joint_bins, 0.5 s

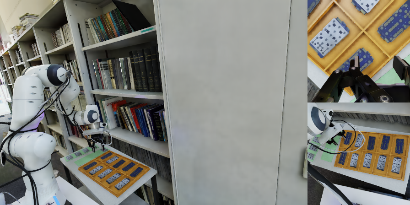R joints 11 17 9 -136 -9 143 -10, 430 147 48, -15 -13 -98, -61 79 -1, 60. Camera -245 -837 643, 81 53 -25, 52 -84 -12

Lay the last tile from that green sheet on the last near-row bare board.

134 157 134 176 107 111 86 172
